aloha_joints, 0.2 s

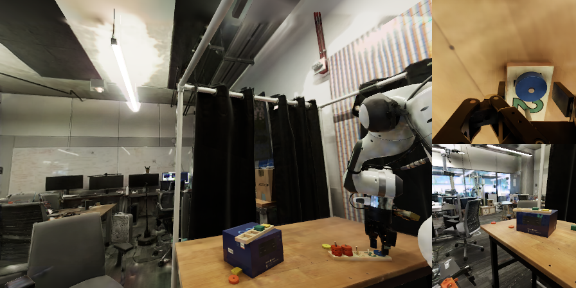R joints -39 18 -10 -119 17 132 -120, 398 -411 32, 8 14 -99, -86 52 0, 53. Camera -57 508 389, 90 -40 15, -40 -92 -5
[-0.683, 0.314, -0.179, -2.069, 0.303, 2.304, -2.098, 0.64]

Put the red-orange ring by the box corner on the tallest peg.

[-0.651, 0.207, -0.186, -2.140, 0.268, 2.288, -1.988, 0.65]
